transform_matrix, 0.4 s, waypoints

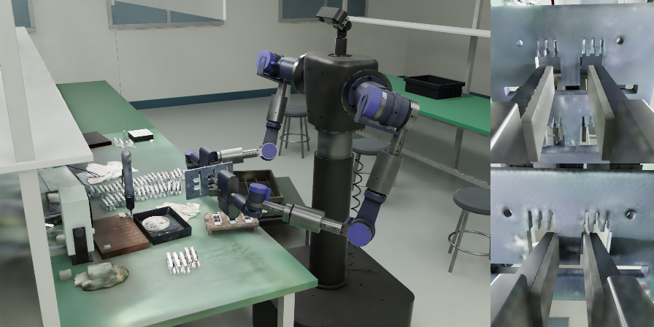R 393 -78 178, -16 99 0, 0 0 -100, 14. L 446 -29 179, 15 -99 -2, 1 -1 100, 20. Camera 936 1678 903, -32 -88 -34, -94 34 0
right matrix: 0.987 -0.002 -0.160 0.393 0.160 -0.002 0.987 -0.078 -0.002 -1.000 -0.002 0.178; gripper: 0.014
left matrix: 0.989 0.010 0.147 0.446 0.147 -0.015 -0.989 -0.029 -0.008 1.000 -0.016 0.179; gripper: 0.020

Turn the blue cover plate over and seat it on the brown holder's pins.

right matrix: 0.988 0.003 -0.157 0.394 0.157 -0.007 0.988 -0.080 0.002 -1.000 -0.007 0.177; gripper: 0.000
left matrix: 0.990 0.012 0.141 0.445 0.141 -0.015 -0.990 -0.034 -0.009 1.000 -0.017 0.179
